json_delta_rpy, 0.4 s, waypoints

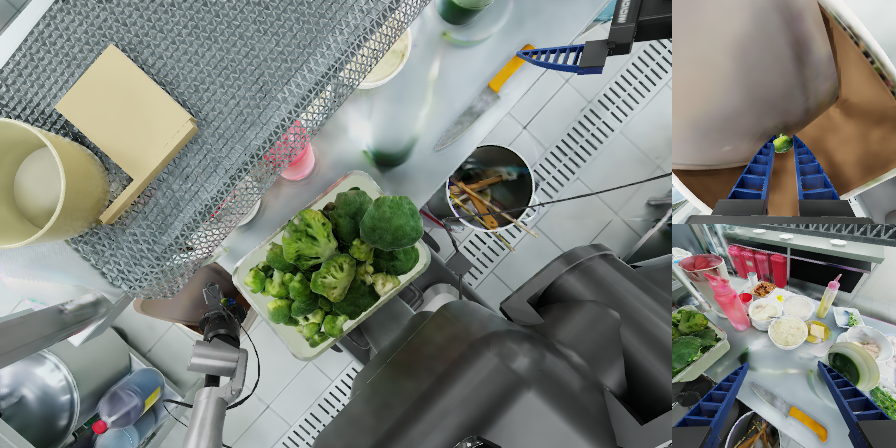R 234 -509 289, 70 40 -59, 49 -87 0, 102. L 320 299 -250, 34 0 -94, -47 -86 -17, 24. Camera 255 -118 752, -2 1 -100, -74 -67 1

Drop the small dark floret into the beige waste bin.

{"left": {"position": {"x": 3.3, "y": 0.3, "z": -5.9}, "rotation": {"roll": 0.0, "pitch": 0.0, "yaw": -0.1}, "grip": 0.17}}
